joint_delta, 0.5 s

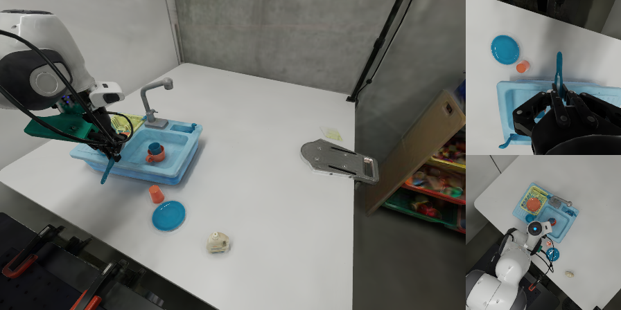R joints 7 18 6 -147 -4 164 5, 433 112 156, 0 2 -100, -23 97 2, 16. Camera 203 -357 563, 65 27 -71, 40 -92 1

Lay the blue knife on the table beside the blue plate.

R465667442530496508466484
